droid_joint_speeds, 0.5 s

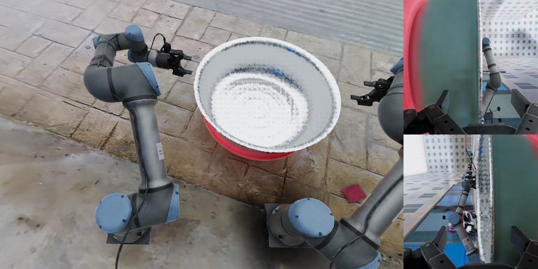R joints -131 -152 -40 -169 152 -92, 542 -645 380, 21 98 1, 0 1 -100, 87. L joints -77 -152 -46 -162 26 89, 700 93 343, -21 -98 1, 0 1 100, 86. Camera -116 46 1137, 48 -1 -88, 2 -100 2

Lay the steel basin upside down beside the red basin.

[0.07, 0.07, -0.22, 0.16, 0.05, 0.01, 0.26, -0.03, 0.05, -0.09, 0.06, -0.04, -0.02, 0.25]
